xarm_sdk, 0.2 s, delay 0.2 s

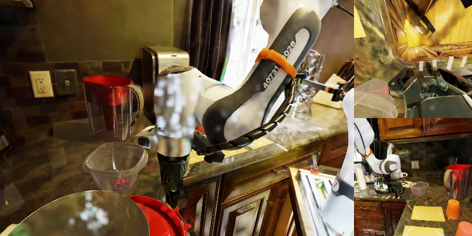R 464 220 14, -1 0 -100, -67 74 1, 32. Camera 326 593 416, 31 -87 -37, -94 -35 4
arm.set_servo_cartesian([464.1, 220.2, 13.9, 179.6, -0.5, -137.9])
arm.set_gripper_position(317)

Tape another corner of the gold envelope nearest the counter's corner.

arm.set_servo_cartesian([465.2, 221.1, 14.0, 179.7, -0.2, -137.9])
arm.set_gripper_position(279)
